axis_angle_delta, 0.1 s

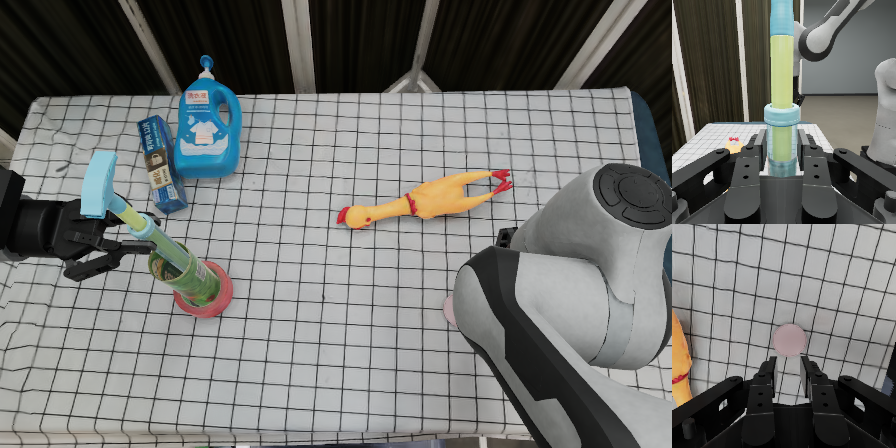R 402 -287 180, 0 1 -100, -99 -14 0, 22. L 434 217 308, -2 -100 -3, -100 2 0, 26. Camera 241 -44 852, 36 2 -93, 2 -100 -1

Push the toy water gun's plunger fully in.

right position: 0.0 0.0 0.0; rotation: 0.00 -1.00 0.01 0.1; gripper: 2.3
left position: -1.0 -0.2 -1.9; rotation: 0.93 0.01 -0.37 2.6; gripper: 0.0
